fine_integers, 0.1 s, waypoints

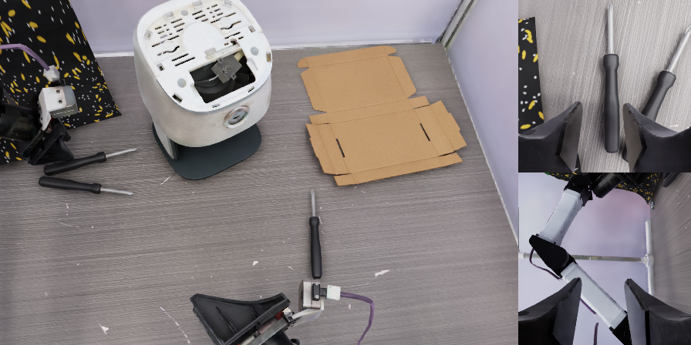R 155 27 199, 81 58 -1, 0 -1 -100, 40. L 486 293 63, 23 -71 -67, -95 -30 -1, 40. Camera -2 2 866, 47 -7 -88, -3 -100 7
15546,2686,19864,-14513,7374,-7500,3966,48591,29255,6266,20163,-14880,9005,4021

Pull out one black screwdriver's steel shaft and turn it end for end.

15546,2686,19864,-14566,7398,-7479,3928,48104,29105,2190,20106,-14727,8666,3978
